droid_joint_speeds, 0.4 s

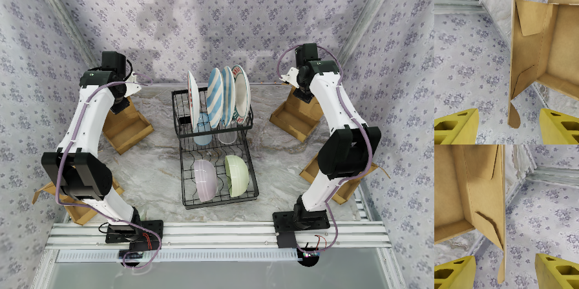R joints 1 101 99 -58 29 -52, 427 -379 243, 44 -48 -76, 54 -53 65, 44. L joints -6 97 99 -61 -29 51, 410 357 264, 47 46 -75, -55 -51 -66, 45. Camera -141 9 852, 50 -3 -86, -6 -100 -1

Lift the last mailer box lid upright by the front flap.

done
